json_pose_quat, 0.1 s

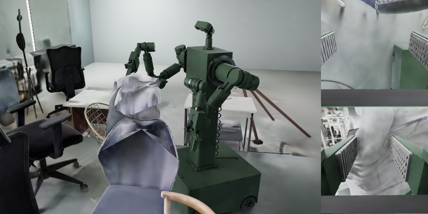R 549 40 1051, 43 81 -40, -24 -33 -91, 41. L 321 432 738, 19 1 -98, 0 -100 -1, 85. Camera 941 1677 1475, -32 -88 -34, -94 34 0
{"right": {"position": [0.549, 0.040, 1.051], "rotation": [0.535, -0.806, 0.226, -0.115], "gripper": 0.041}, "left": {"position": [0.321, 0.432, 0.738], "rotation": [0.005, -0.996, 0.002, -0.094], "gripper": 0.085}}

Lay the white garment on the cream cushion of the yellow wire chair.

{"right": {"position": [0.545, 0.033, 1.100], "rotation": [0.573, -0.775, 0.228, -0.139], "gripper": 0.000}}
